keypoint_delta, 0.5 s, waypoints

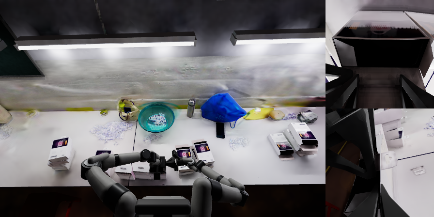R -16 1112 432, -98 19 -6, 0 28 96, 2. L -64 1092 422, 0 99 16, -100 0 -1, 50. Camera 1289, -2 76 65, 100 3 0

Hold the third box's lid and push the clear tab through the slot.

R502502502500500501500500491 L500500511489500494511500494
